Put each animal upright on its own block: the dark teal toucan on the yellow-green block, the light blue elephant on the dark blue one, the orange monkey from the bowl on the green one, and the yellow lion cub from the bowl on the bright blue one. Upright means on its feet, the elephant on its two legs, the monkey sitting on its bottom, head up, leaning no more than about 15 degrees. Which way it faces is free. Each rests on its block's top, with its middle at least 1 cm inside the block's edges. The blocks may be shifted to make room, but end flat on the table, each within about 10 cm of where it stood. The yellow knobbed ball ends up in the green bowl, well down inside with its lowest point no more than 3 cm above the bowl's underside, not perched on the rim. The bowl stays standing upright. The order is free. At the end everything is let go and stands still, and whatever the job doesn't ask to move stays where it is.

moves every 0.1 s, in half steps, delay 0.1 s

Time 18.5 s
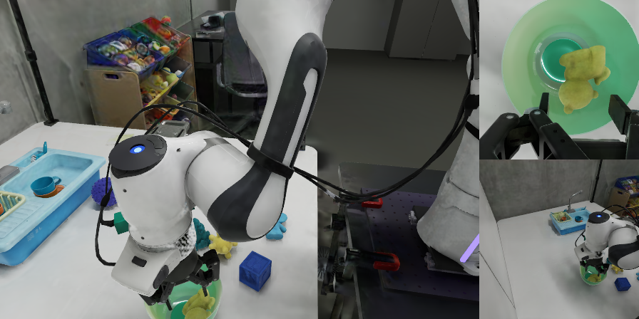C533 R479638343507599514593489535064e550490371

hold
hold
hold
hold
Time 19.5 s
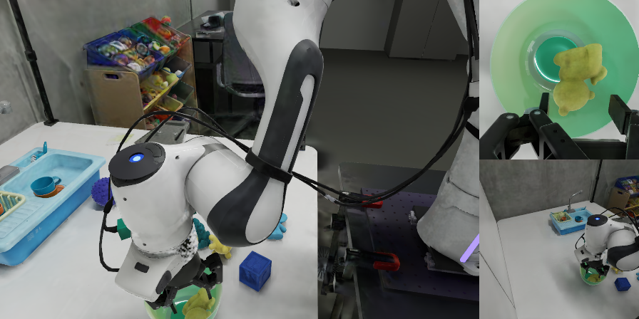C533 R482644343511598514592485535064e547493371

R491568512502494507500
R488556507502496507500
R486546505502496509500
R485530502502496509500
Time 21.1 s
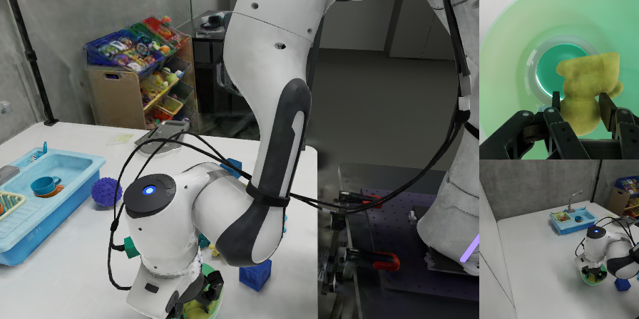C533 R481653345507599515592488537037e543499370

R503498503500500500463
R503498503500500500463
R503498503500500500463
R504498501
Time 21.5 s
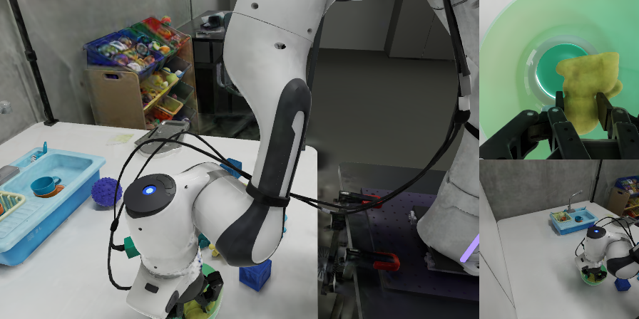C533 R481653345507599515592488537037e544499370

R504498501
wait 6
R499486504
R496474505
R491446510
R486422513
R488388520
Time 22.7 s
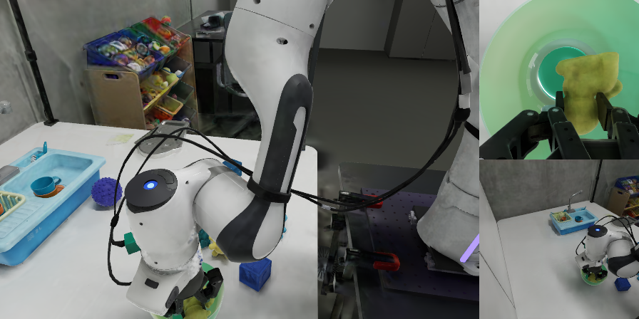C533 R479650346505599515592489537037e546496371

R493364525
R509350536500498494490
R525346544498498493490
R552372552487500488490
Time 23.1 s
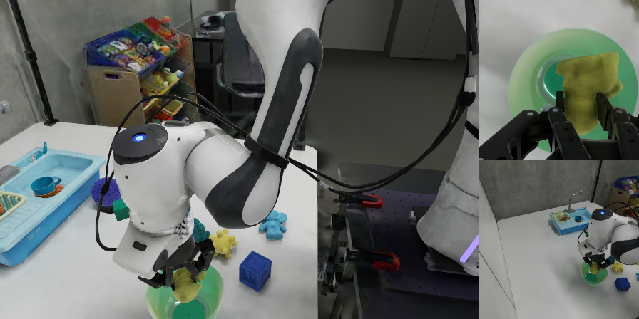C533 R477631352504599516593490536037e553486375

R572396555476502483490
R588434555457504476490
R597462554441506471490
R597488545426508467490
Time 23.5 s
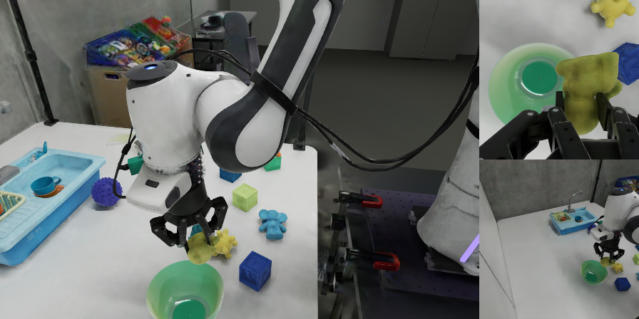C533 R487620361514599499593487534037e564477383

R591504538416508465490
R578514526410508465490
R563524511406510466490
R540530497406510466490
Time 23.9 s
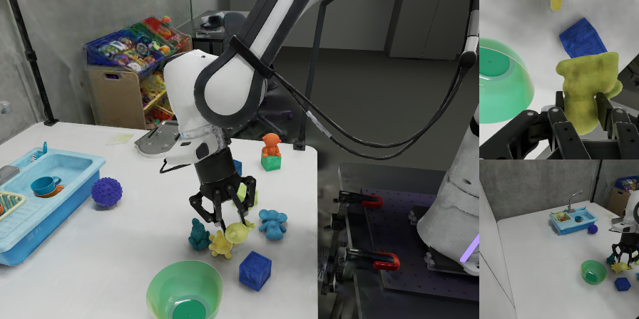C533 R507623372533585459592480533037e567482401

R521530491407510468490
R500530485414510472490
R487528486423510477490
R475528487438508485490
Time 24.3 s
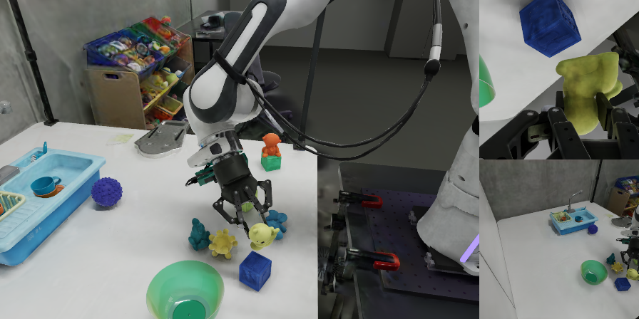C533 R515628374542562434591476535037e564495416

R466526487450506493490
R460512487465502499490
R460496487475502501490
R461484489480500505490
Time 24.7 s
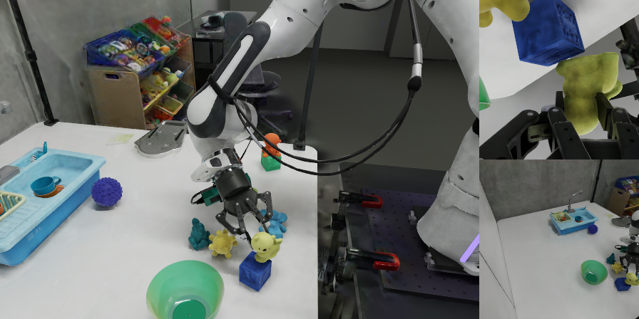C533 R515634373543549425590476536037e561507423

R465476492484500506490
R469476492486500506490
R470476490486500506490
R474482491488500505490
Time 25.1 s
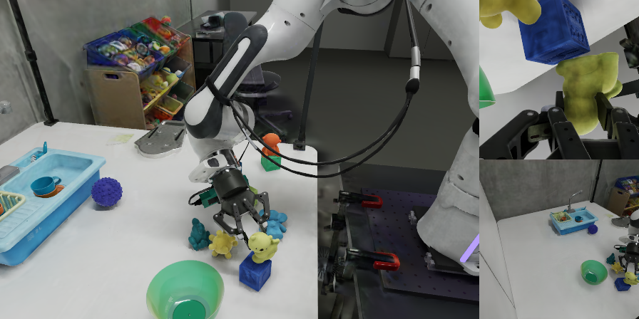C533 R512632373543547423590479537037e561509424

R481490493491500502490
R489498495
R497502497
hold
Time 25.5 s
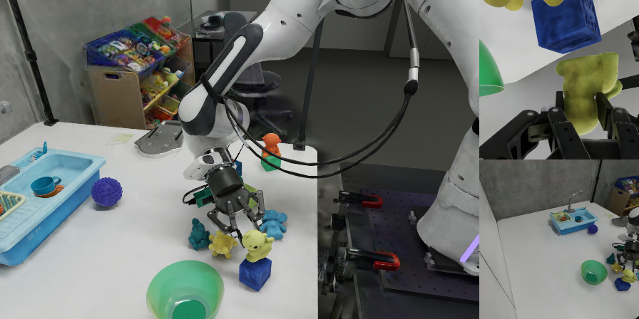C533 R510631372543545421590480538037e560511424

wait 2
R503498503
R503498503
R503498503
R503498503
R503498503
R503498503
R502510499496500505490
R501522496491500512490
R502528494491500510490
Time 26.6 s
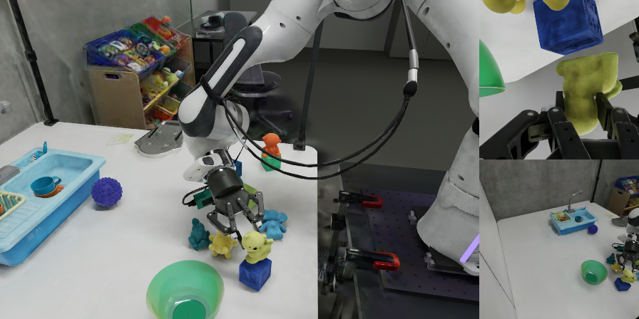C533 R511632372542544421591483539037e560512424

R502534494493502509490
R498530493496502505490
R493526496
R490520497
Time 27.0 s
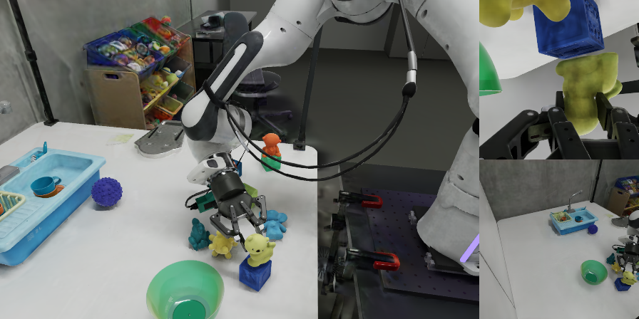C533 R512634372542542419591485539037e560514425

R490518499
R490518499
R490518497
R492516498501500504535
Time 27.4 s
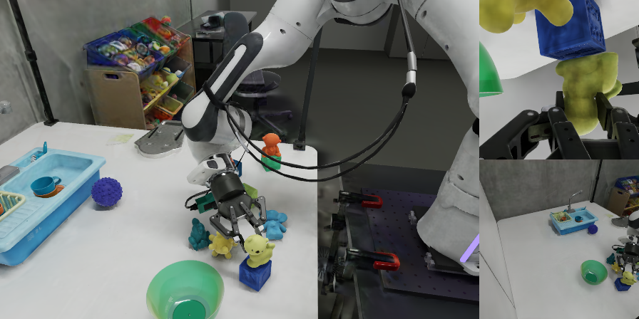C533 R511635372541543419591486539037e560514426

R495512496501500502535
R497506497502500501535
R498502499502500501528
R500500500502498501520
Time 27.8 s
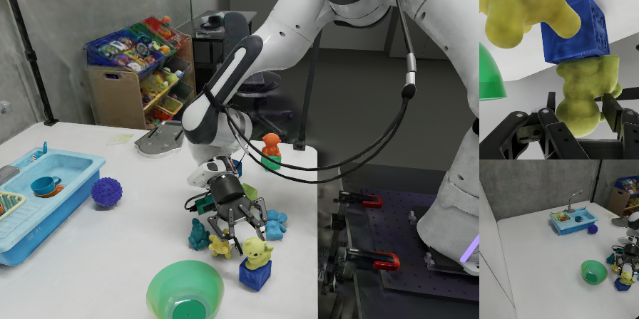C533 R510636372540543419592487538060e560515426

R500500500500498500512
hold
hold
hold
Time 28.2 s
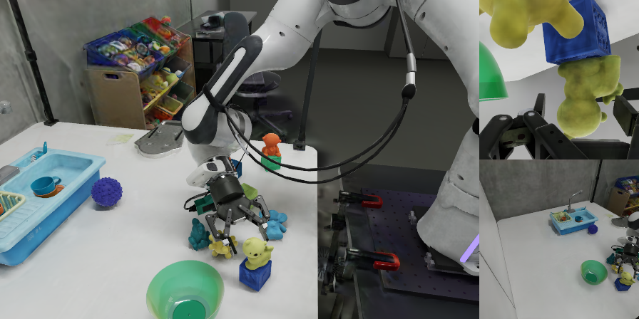C533 R510636371540543419591487538072e560515426

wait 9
R502496501
R502496501
hold
hold
